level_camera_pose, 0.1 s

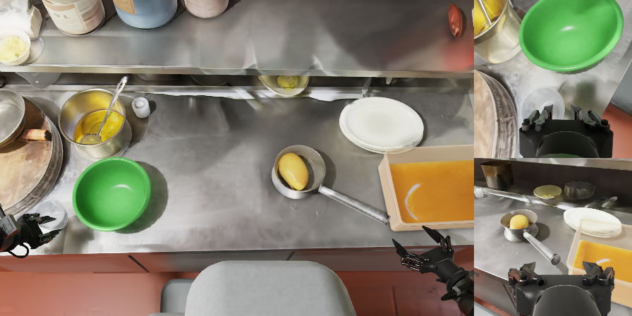R 454 1074 257, -29 58 76, 92 -3 38, 89. L -497 1170 303, 26 88 39, 56 19 -80, 36. Camera 1233, 1 92 40, 100 -1 0
R613768314471558576592497538089 L376793326526588539556519420036

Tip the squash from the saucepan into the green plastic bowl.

L374788324526588539556519420037
